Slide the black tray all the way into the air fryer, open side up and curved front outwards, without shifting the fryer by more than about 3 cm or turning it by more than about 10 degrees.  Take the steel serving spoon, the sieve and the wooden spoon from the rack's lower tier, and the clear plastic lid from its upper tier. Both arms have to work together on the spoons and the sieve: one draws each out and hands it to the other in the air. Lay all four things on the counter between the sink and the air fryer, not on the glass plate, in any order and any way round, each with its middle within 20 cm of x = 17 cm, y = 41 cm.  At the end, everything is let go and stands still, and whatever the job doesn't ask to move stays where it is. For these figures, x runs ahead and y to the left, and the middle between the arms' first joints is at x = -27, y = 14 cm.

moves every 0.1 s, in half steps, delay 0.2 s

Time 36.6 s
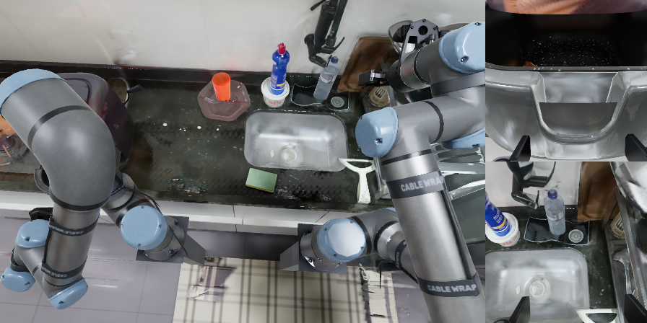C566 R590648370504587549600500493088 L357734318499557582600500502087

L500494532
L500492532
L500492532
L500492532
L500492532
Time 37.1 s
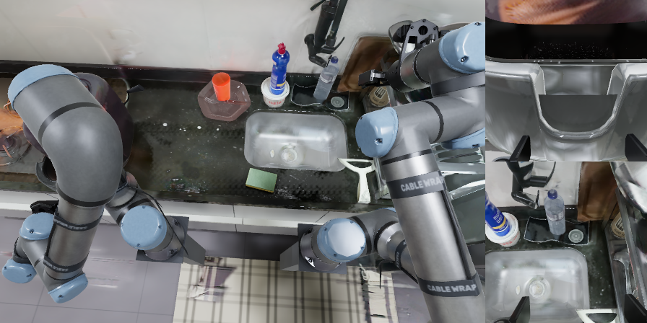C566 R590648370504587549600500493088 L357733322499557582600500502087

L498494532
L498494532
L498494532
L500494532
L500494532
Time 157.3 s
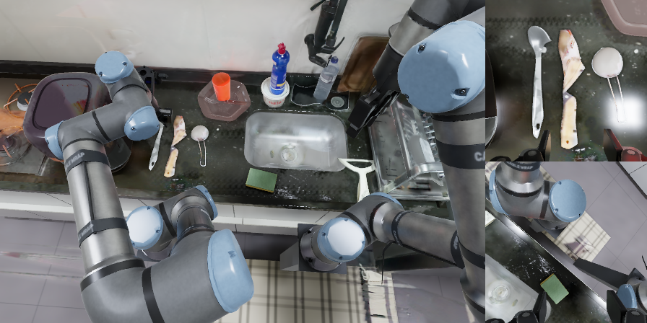C566 R559624321485596475426472439060 L430695369501599515600500492053

L500504500
hold
hold
hold
hold
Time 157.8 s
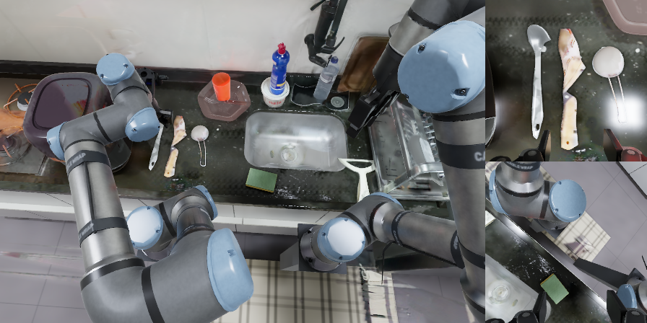C566 R559624321485596475426472439060 L430696369501599515600500492053

R503506508500502500500
R510518531504508498500
R527538566508514495500
R552564607514524493500
R586590640519534489500
R630614665523542484500
R681636674525550480500
R656610633519540483500
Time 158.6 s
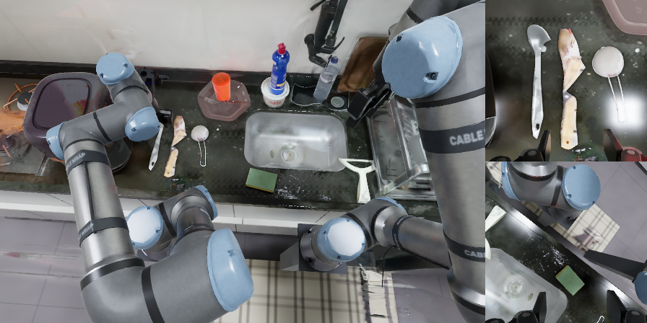C566 R564630333485597481420477445060 L430696369501599515600500492053

R697624618519544479500
R735634594516548475500
R695608566513540481500
R732622542512544477500
R755630512510546475500
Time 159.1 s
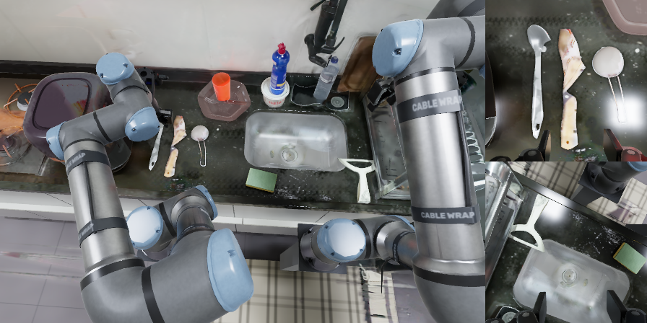C566 R594651356494600496406493466060 L430696369501599515600500492053

R706604499509538479500
R723610472506540475500
R723610446504540476500
R719608426502540476500
R697598418500536478500
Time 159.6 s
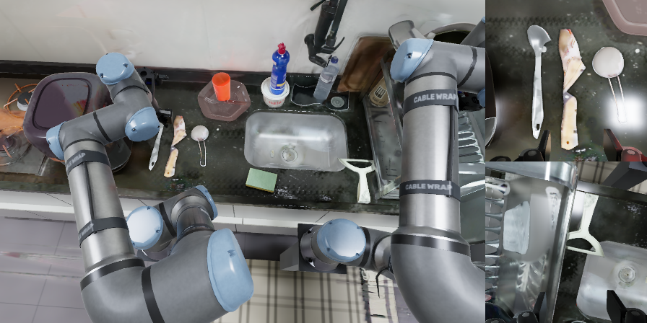C566 R625666357504600501401504485060 L430696369501599515600500492053

R651576427499528484500
R598550447499518490500
R558530466500512494500
R529516482500506496500
R513508491
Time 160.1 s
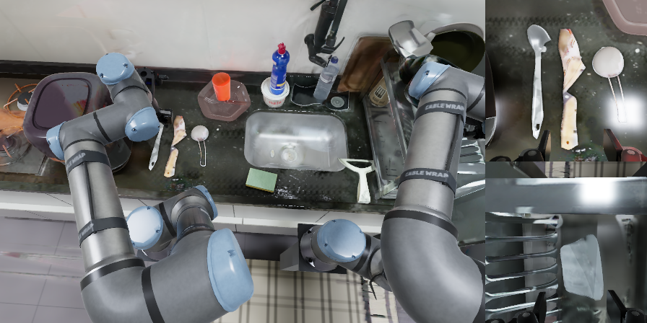C566 R651679348514599500401514502060 L430696369501599515600500492053

R506504496
R504502498
hold
hold
hold
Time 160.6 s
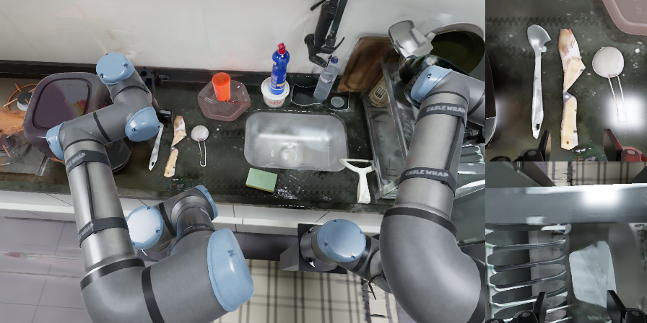C566 R654681346515599499401515504060 L430696369501599515600500492053

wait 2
R498500500500500500470
R498500500500500500470
R498500500500500500470
hold
R498498500500500500484
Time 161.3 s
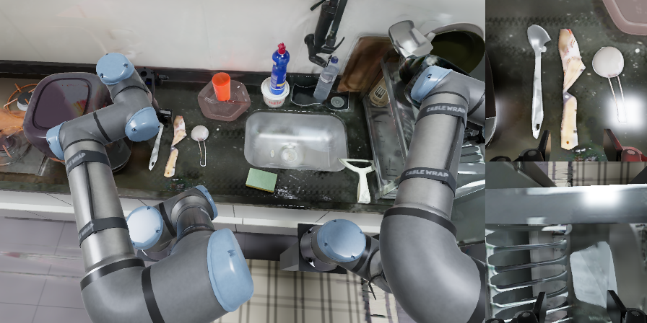C566 R654681346515599499401515504047 L430696369501599515600500492053

hold
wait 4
R484528503
R450582504
R434610503
R442598500
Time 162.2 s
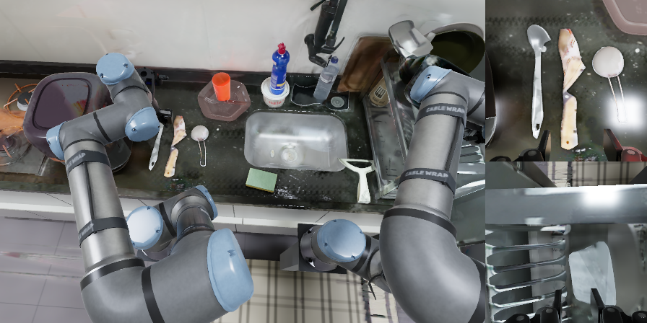C566 R653682346515599499401515504030 L430696369501599515600500492053

R458570499
R476540498
R488522499
R494512500
R498506500
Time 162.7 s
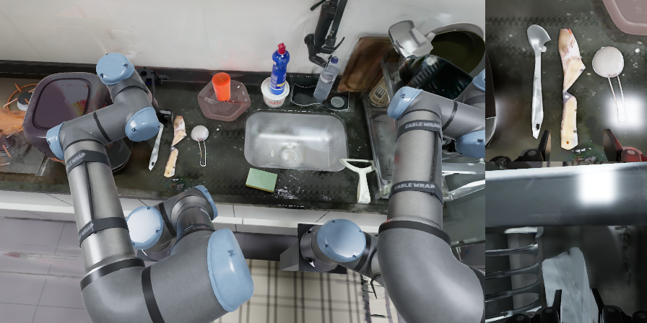C566 R646693346515599499401515504030 L430696369501599515600500492053

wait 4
R500500500
R500504500
R500506500
R500506500
R500504500
hold
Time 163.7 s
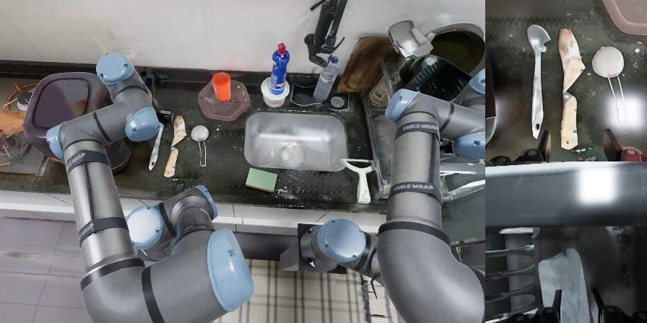C566 R645695346515599500401515504030 L430696369501599515600500492053

hold
hold
hold
hold
hold
hold
hold
hold
R500498500
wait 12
R500500500500500500486
R500500500500500500486
R500500500500500500486
hold
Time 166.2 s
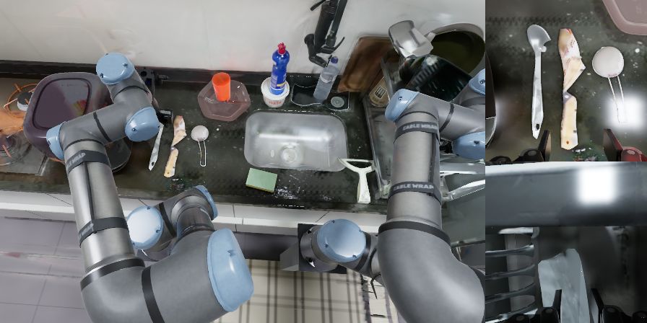C566 R645695346515599499401515504030 L430696369501599515600500492053

hold
hold
hold
hold
hold
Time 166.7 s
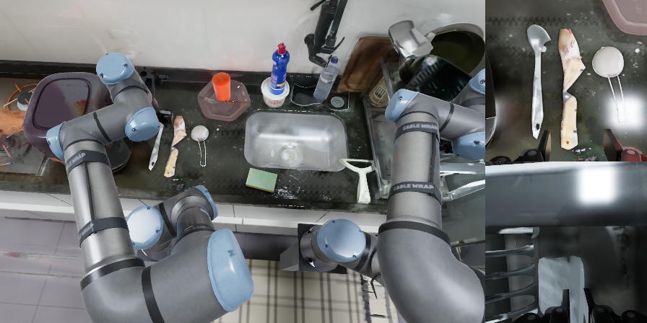C566 R645695346515599499401515504016 L430696369501599515600500492053

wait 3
R508496499
R514494499
R520492499
R524494498
R526494498
R524496498
R522496498
R520496499
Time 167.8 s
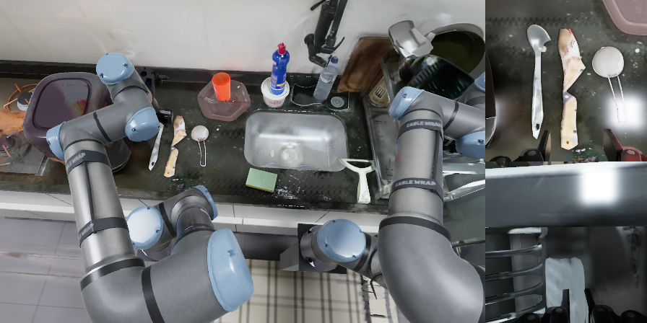C566 R648694346515599499401515504016 L430696369501599515600500492053

R518496499
R518498501
R516498501
R514498501
R512498499
